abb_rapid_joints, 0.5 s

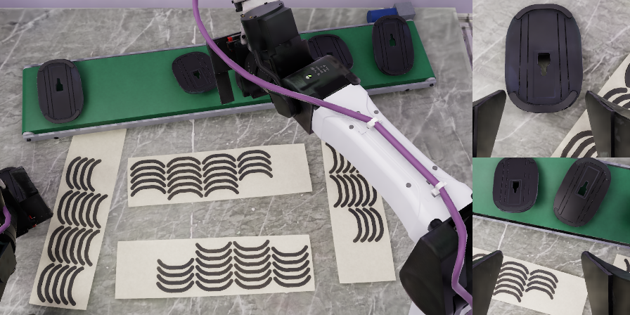R joints 34 110 99 -31 8 8, 443 -29 192, 69 30 -66, 38 -92 -2, 85. L joints 10 53 18 -11 -16 -15, 233 383 49, 63 38 -68, 52 -85 0, 85. Camera 2 -5 863, 39 -1 -92, 3 -100 2
T_ROB_R: MoveAbsJ [33.9,110.4,99.1,-30.8,7.9,8.4], vmax, fine, tool0;
T_ROB_R: g_MoveTo 85.4;
T_ROB_L: MoveAbsJ [10.2,52.5,18.5,-11.1,-15.8,-15.1], vmax, fine, tool0;
T_ROB_L: g_MoveTo 85.4;

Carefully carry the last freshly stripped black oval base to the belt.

T_ROB_R: MoveAbsJ [31.9,102.3,89.4,-30.3,5.8,5.2], vmax, fine, tool0;
T_ROB_R: g_MoveTo 86.0;
T_ROB_L: g_MoveTo 86.0;
